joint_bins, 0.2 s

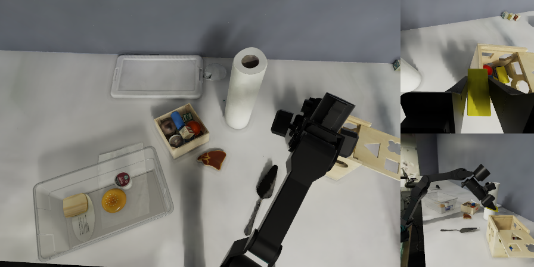R joints -30 121 131 -54 0 -10, 484 -282 178, 62 -36 -70, -40 -91 12, 24. Camera 148 -3 779, 45 2 -89, 4 -100 0

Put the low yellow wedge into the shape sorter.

128 127 127 130 129 129 0
